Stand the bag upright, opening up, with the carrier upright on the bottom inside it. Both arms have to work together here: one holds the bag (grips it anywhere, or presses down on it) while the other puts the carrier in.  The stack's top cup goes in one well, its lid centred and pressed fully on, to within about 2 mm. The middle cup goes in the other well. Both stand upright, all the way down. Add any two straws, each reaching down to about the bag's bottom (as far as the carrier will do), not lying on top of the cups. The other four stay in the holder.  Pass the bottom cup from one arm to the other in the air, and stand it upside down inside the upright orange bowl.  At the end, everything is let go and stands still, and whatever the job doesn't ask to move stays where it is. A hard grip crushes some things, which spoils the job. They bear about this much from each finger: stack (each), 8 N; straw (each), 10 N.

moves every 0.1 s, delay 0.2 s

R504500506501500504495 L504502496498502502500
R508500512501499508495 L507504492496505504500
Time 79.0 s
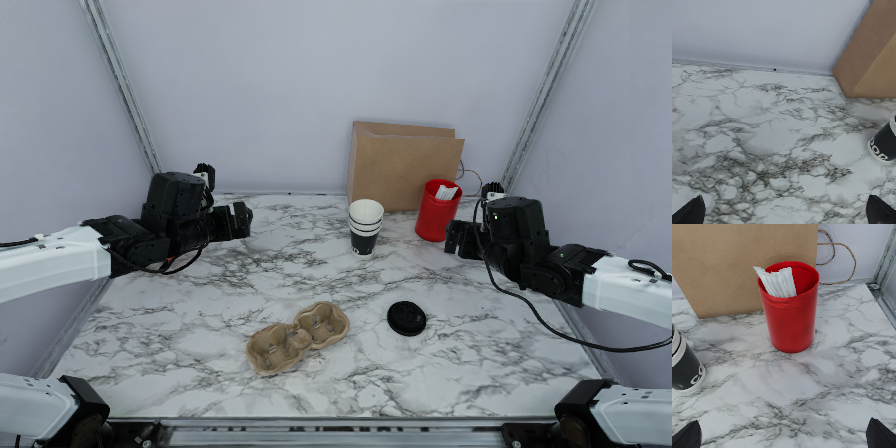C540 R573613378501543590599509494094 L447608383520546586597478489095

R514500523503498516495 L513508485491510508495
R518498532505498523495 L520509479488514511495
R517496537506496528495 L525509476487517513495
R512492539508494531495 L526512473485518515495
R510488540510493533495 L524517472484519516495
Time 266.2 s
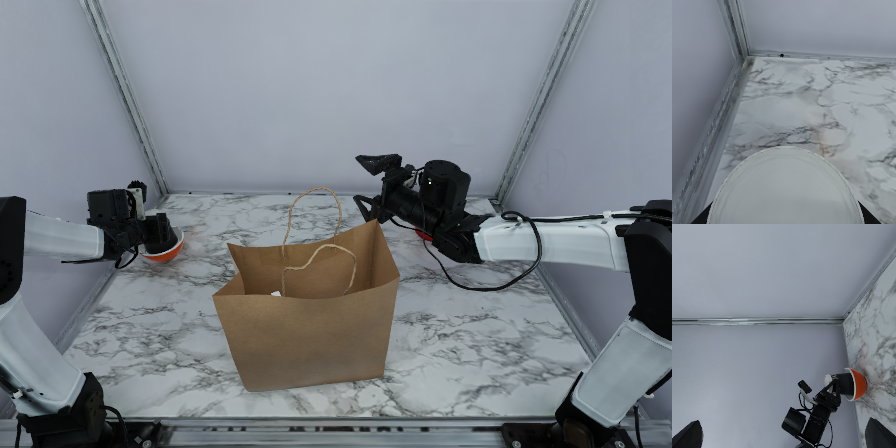C540 R513589393431501572499600498093 L386636410489550586599501513069

L500504498
L500504498
L501504498
L501504498
L500504498
L500504498
L500504498
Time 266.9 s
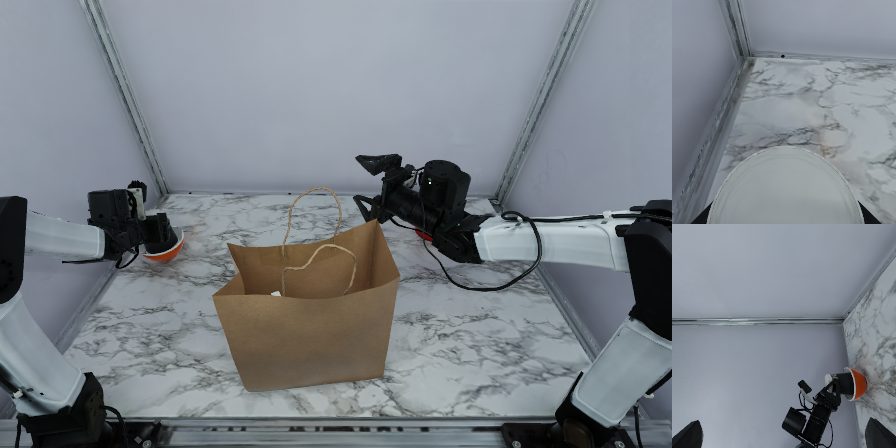C540 R513589393431501572499600498093 L386636410488550586599501513069

L501504498
L501504499
L501504499
L500504498
L500503499
L501503499
L501504499
L501503499
L500503499498501500526
L500503499498501500526
L500499500500501500517
L499483506506500502500
L499476509509500502500
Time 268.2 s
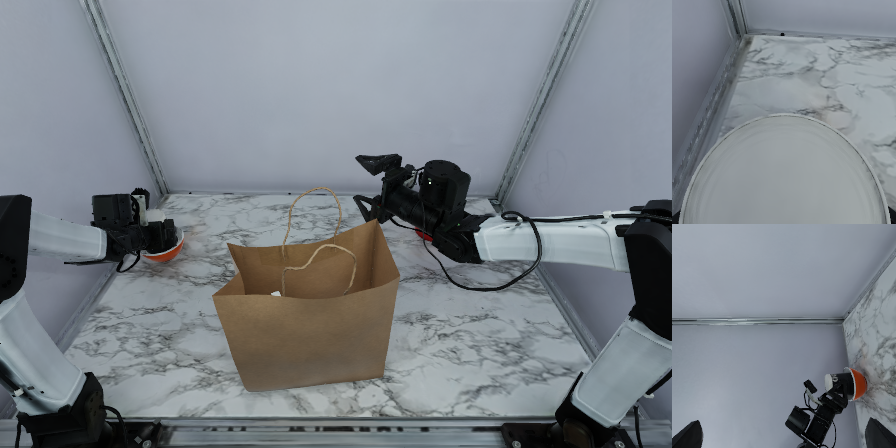C540 R513589393431501572499600498093 L386643407489558580599500513094

L499477509509500502500
L499478508508501502500
L499480507507501502500
L501481494505500501500
L502483481
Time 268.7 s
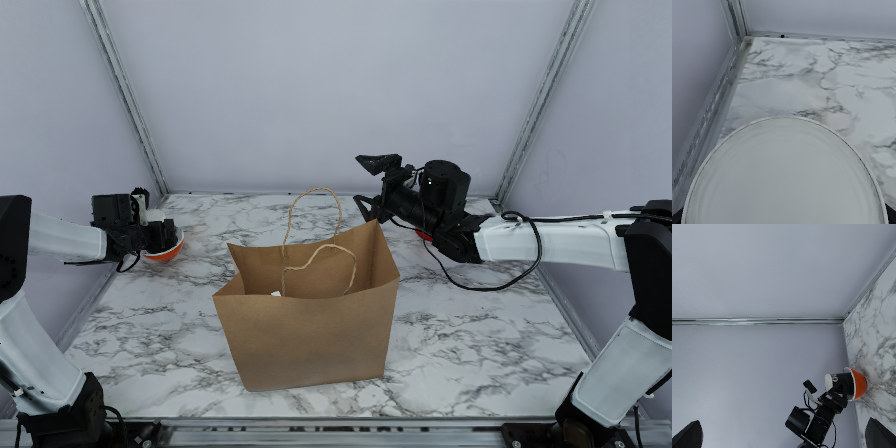C540 R513589393431501572499600498093 L386639408489554583599500513094

L504485466
L506489457
L504499465496500500500
L505498463493500500500
L505494460492500499500
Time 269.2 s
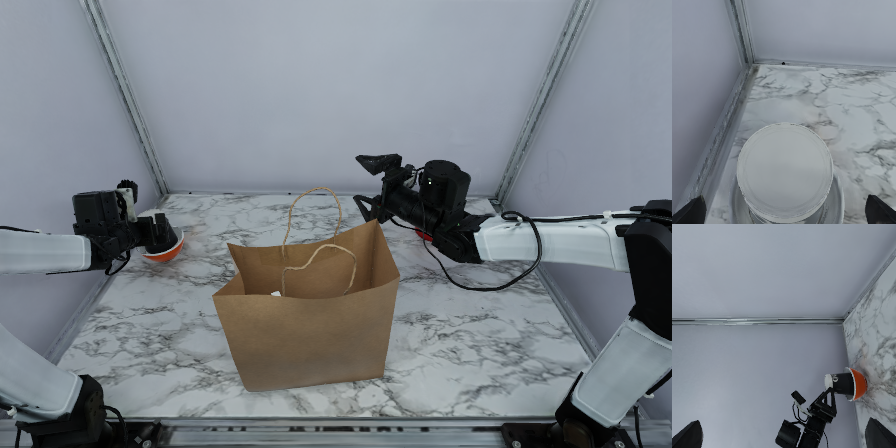C540 R513589393431501572499600498093 L387627399488545588599500513094

L505494459491500499500
L505493463491500499500
L503509476489500499500
L502523485487500499500
L500525492488500499500
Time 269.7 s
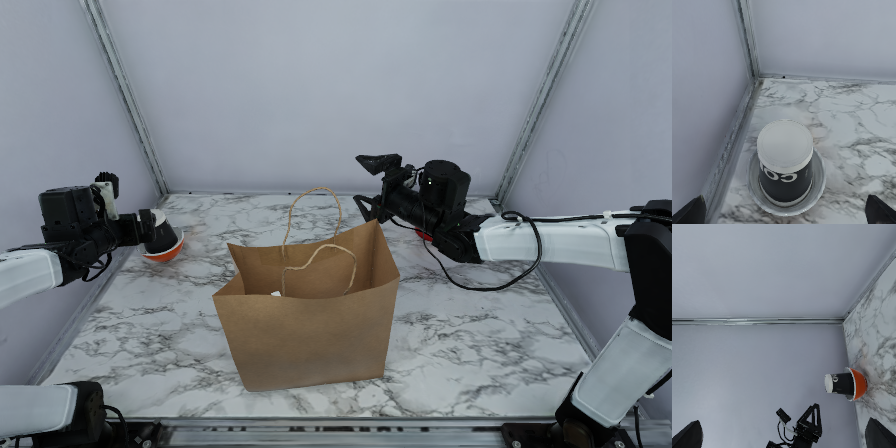C540 R513589393431501572499600498093 L389615388488543590599500513094

L500520495491500499500
L500517496492500499500
L500515497493500499500
L500513498494500500500
L500508499497500500500
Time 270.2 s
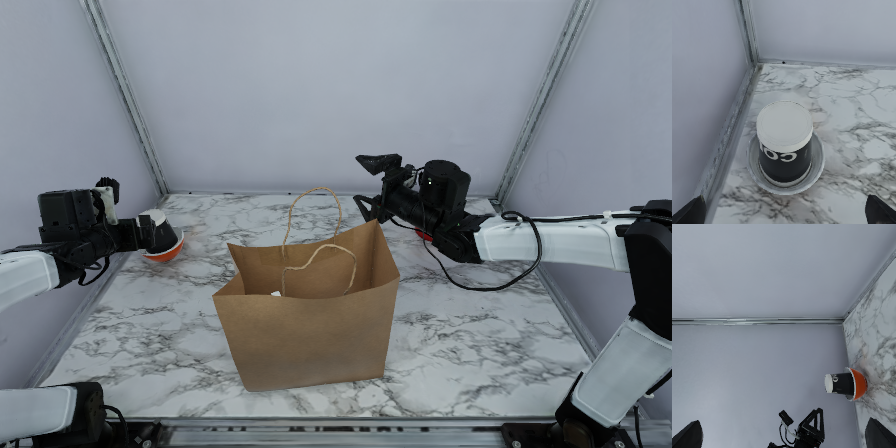C540 R513589393431501572499600498093 L389620386488549586599500513094

L500502500
hold
L499498501
L499498501
L499498501
L500498501
L500498501
L500498501
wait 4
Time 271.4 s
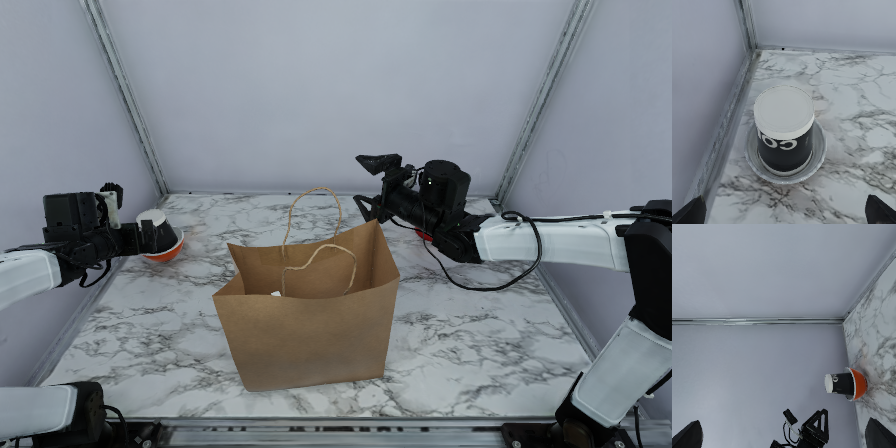C540 R513589393431501572499600498093 L389622386488552585599501513094

hold
hold
hold
hold
hold
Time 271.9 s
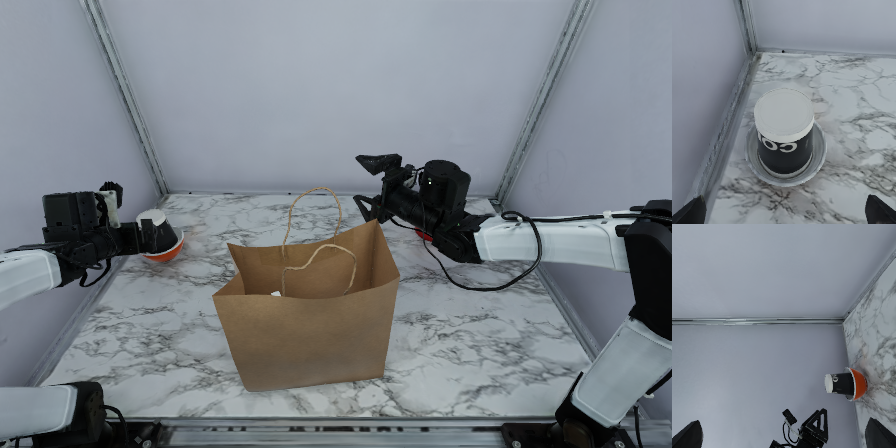C540 R513589393431501572499600498093 L389621386488551585599501513094

hold
hold
hold
hold
hold
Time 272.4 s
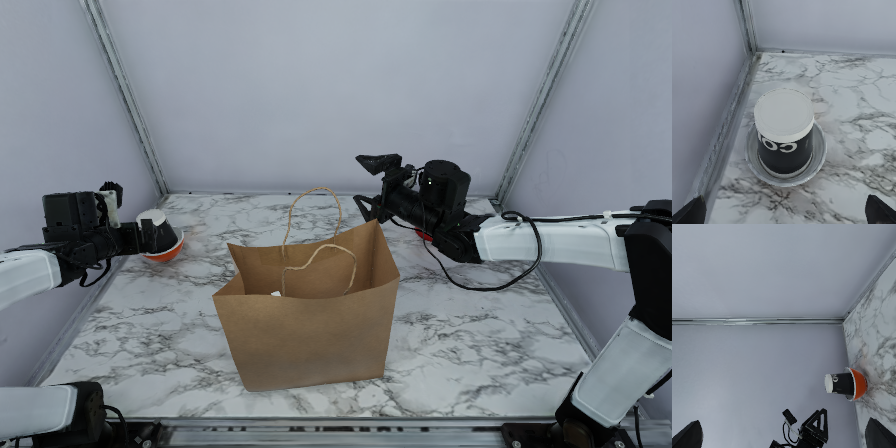C540 R513589393431501572499600498093 L389621386488551585599501513094

hold
hold
hold
hold
hold
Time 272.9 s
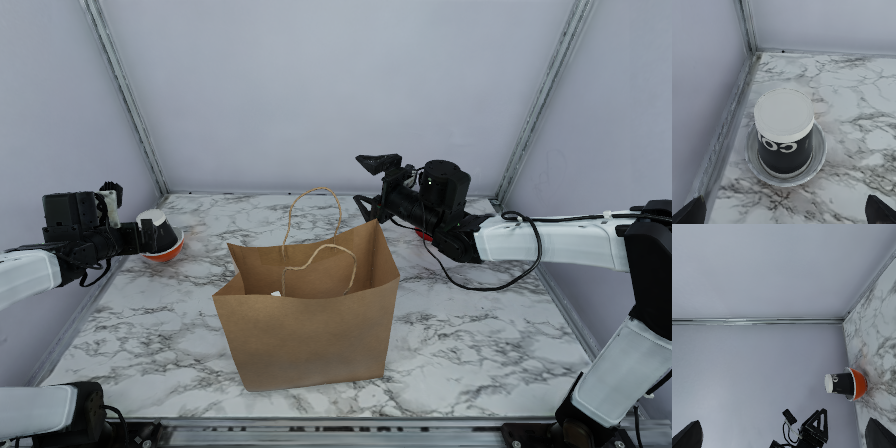C540 R513589393431501572499600498093 L389621386488551585599501513094

done
